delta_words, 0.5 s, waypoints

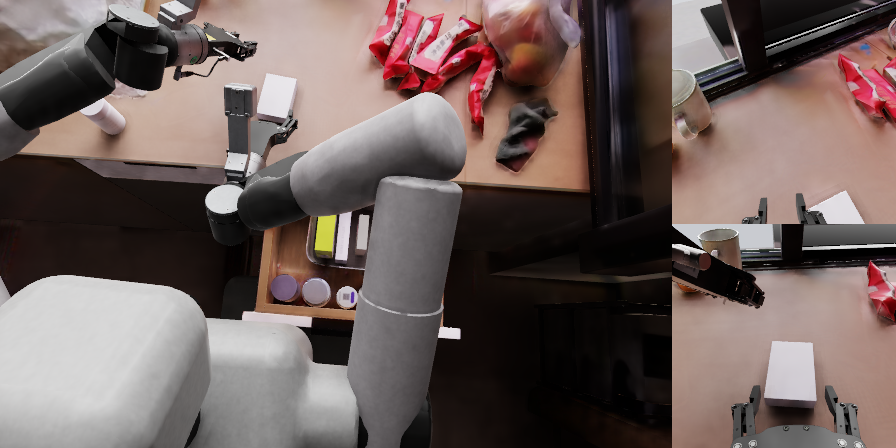R -127 710 371, 13 47 87, 99 1 -15, 70. L -174 661 491, 34 74 58, 85 3 -53, 32. Camera 759, 0 98 22, 100 0 0

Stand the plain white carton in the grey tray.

R right 3 down 36 away 28 cw 3 open 1 L right 0 tipaway 0 close 1
